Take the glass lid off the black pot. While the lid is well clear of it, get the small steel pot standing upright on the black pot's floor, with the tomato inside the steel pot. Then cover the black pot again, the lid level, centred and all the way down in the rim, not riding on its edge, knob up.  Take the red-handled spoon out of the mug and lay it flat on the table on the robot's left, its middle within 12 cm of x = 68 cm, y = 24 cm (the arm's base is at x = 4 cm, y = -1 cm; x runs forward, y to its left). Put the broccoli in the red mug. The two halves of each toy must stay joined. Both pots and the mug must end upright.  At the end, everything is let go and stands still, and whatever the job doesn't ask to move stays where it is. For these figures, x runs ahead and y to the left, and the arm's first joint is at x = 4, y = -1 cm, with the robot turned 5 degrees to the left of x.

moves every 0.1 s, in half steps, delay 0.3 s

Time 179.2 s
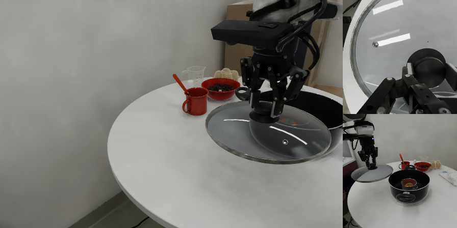C529 R545557356498600497452502588046e594424273

R568506592505510496490
R553506578505508496490
R556506578504508495490
R558506582502508496490
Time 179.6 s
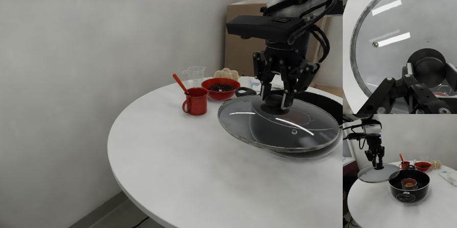C529 R555557365498600498457501590046e594425276

R567506590503510498490
R553506578503508498490
R558508579503508498490
R558508579503510498490
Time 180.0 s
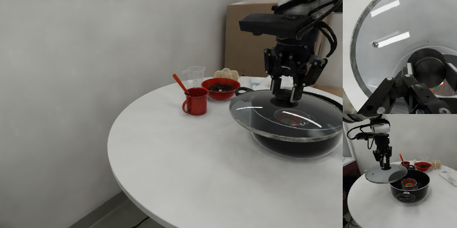C529 R562557371499600498460501592046e594425279

R561508582503510498490
R554508577503508498490
R550508570502506496490
R543508565502506496490
